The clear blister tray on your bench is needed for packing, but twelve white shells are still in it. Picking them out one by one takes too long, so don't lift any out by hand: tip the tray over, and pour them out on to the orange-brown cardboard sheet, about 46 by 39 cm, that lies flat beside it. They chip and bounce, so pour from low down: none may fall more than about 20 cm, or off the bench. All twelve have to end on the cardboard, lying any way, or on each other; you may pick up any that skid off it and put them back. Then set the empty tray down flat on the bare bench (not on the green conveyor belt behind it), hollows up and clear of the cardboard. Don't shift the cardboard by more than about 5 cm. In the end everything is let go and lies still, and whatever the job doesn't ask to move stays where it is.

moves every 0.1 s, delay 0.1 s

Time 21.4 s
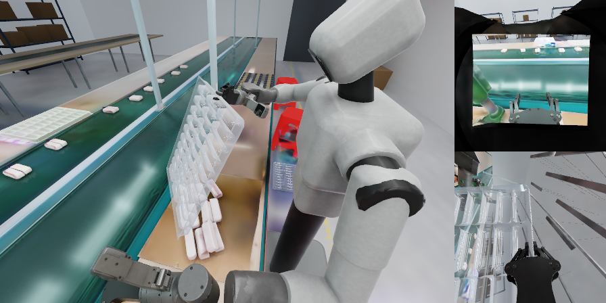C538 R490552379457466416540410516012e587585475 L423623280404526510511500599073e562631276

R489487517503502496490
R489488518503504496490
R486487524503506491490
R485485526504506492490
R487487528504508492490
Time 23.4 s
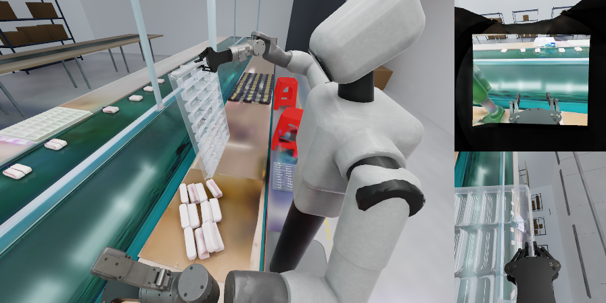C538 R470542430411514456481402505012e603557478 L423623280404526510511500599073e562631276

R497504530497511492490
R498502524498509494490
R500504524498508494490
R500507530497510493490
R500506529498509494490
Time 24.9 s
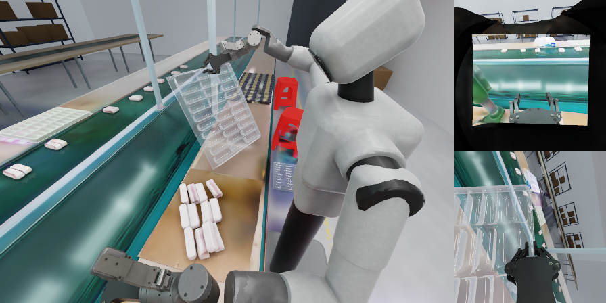C538 R470559473411545495457419541012e606553477 L423623280404526510511500599073e562631276

R506520529494509494490
R506521530494509494490
R506522530494509494490
R506522528493509494490
R506523528493509495490
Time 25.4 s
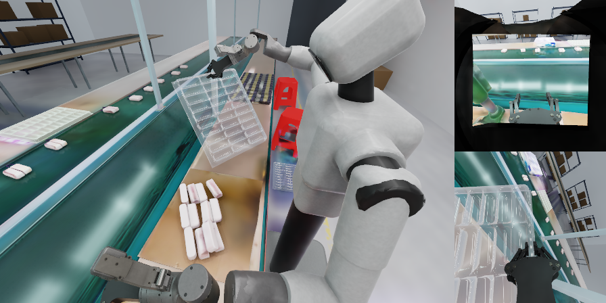C538 R473570488416554504458429557012e607552477 L423623280404526510511500599073e562631276

R504515517496505497490
R506517517496505497490
R508522521493507496490
R510526526493509495490
R506516517496506497490
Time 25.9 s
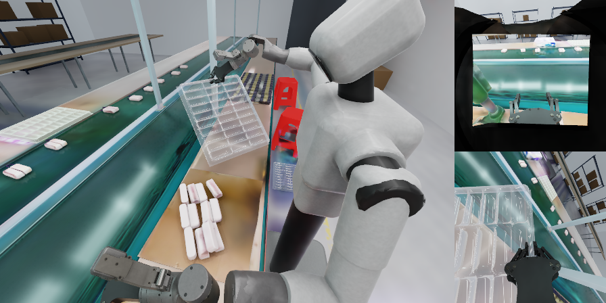C538 R476580499421560509461439569012e607552477 L423623280404526510511500599073e562631276

R508517515495505497490
R511523518493507497490
R514527523493508496490
R509518514496505497490
R510517513496505498490
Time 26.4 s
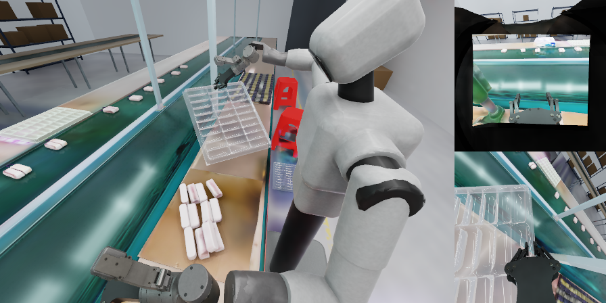C538 R481590507425565511466448579012e608551477 L423623280404526510511500599073e562631276

R514522516494506498490
R517527521494507497490
R511517514496505498490
R511518512496505498490
R513524514495506499490
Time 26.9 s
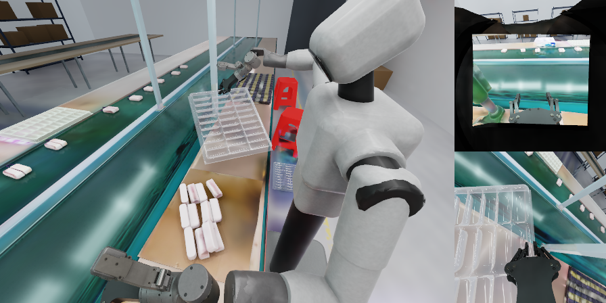C538 R487601515429569512474457587012e609549476 L423623280404526510511500599073e562631276

R516530517494506498490
R511519511496504498490
R510519509496504499490
R512526510494506499490
R517532514494507498490
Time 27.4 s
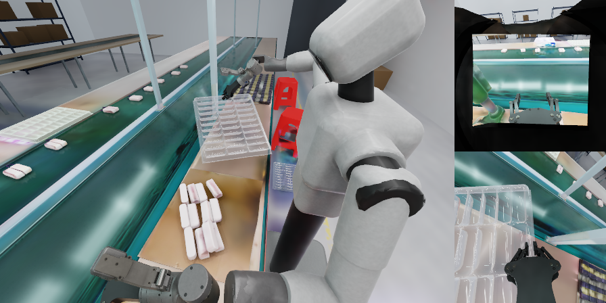C538 R493613521431572513482466592012e609549476 L423623280404526510511500599073e562631276

R510520508496504499490
R511520508496504499490
R514525509495505500490
R518531511494506498490
R512520506496504499490
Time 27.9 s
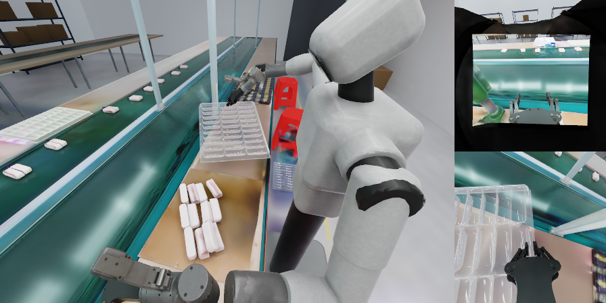C538 R500626527434574513490475596012e608550477 L423623280404526510511500599073e562631276

R512519506496504500490
R516525508495506500490
R520531510495507499490
R513520505497504499490
R513520505496505499490
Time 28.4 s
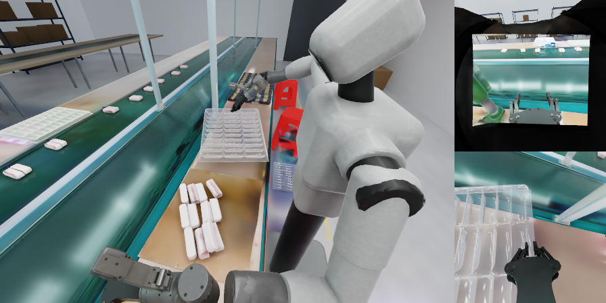C538 R508638530436575513500483599012e607552477 L423623280404526510511500599073e562631276

R515525507495506501490
R520531508495507500490
R520530508495507500490
R520530507495507500490
R516524505496505500490
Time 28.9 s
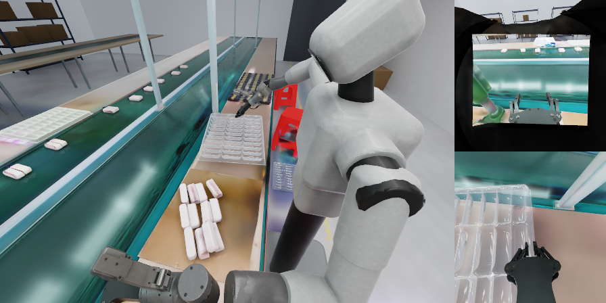C538 R516651534436576514512492599012e605555478 L423623280404526510511500599073e562631276

R514521504496505500490
R513520504496505501490
R512519502497504500490
R509516501498503500490
R505513501
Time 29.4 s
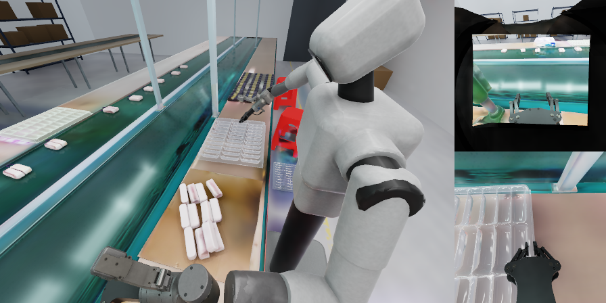C538 R523662536437577514520498598012e604560478 L423623280404526510511500599073e562631276

R503511501499501500490
R502508501
R502506500
R501507500
R500507500
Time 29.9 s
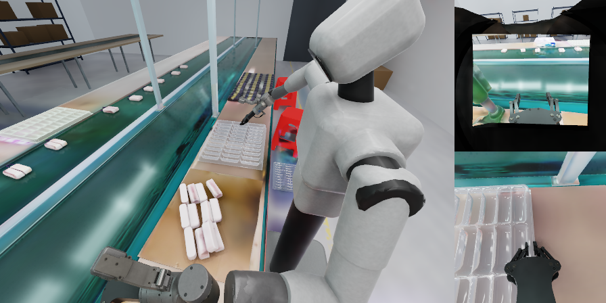C538 R524667536438577515522499598012e602563478 L423623280404526510511500599073e562631276

R499507499
R499505500
R500502500
hold
hold
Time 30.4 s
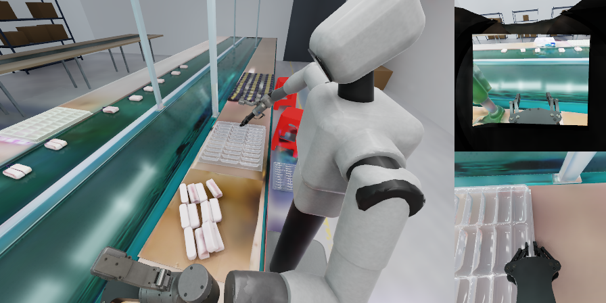C538 R524669536437577514522500598012e602565478 L423623280404526510511500599073e562631276

hold
R501500500500501500517
R501500500500501500517
R500500499500500500514
hold
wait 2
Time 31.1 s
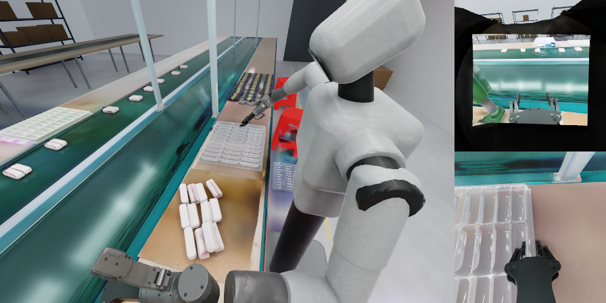C538 R524670536438577515522499597028e602564478 L423623280404526510511500599073e562631276

hold
R499487500
R499475500
R499462502
R499456501
R499458500500500501540
R499464499500500500540
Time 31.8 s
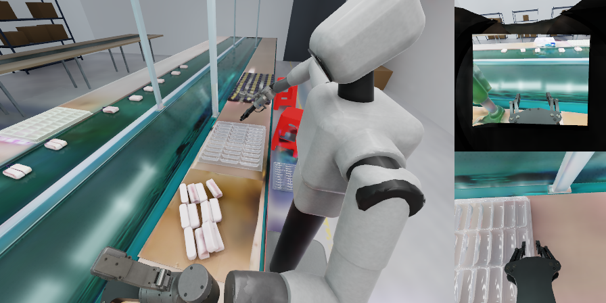C538 R524654536438577515523499597034e606554477 L423623280404526510511500599073e562631276

R499481499500499500532
R498493500500499501514
R499500500500500500505
hold
hold
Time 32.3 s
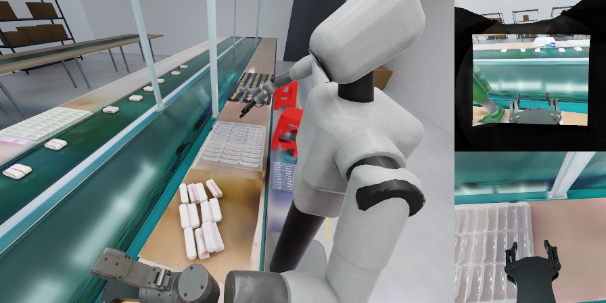C538 R524647536437576515522499597072e608549476 L423623280404526510511500599073e562631276

hold
hold
hold
hold
hold
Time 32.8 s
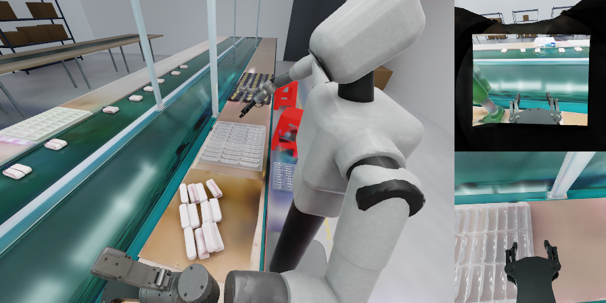C538 R524647536437577515522499597072e608549476 L423623280404526510511500599073e562631276

hold
hold
hold
hold
hold
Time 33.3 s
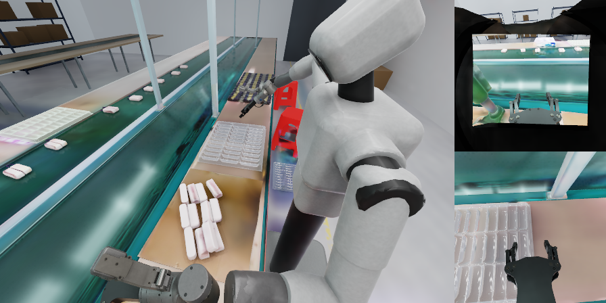C538 R524647536437577515522499597072e608549476 L423623280404526510511500599073e562631276

hold
hold
hold
hold
hold
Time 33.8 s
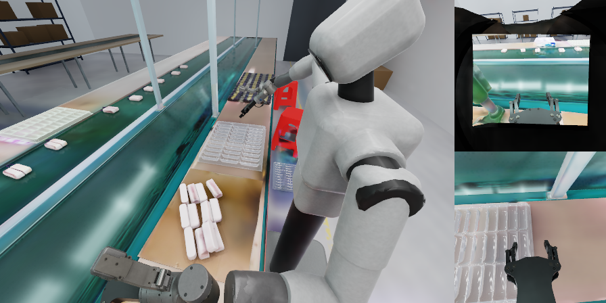C538 R524647536437577515522499597072e608549476 L423623280404526510511500599073e562631276

done
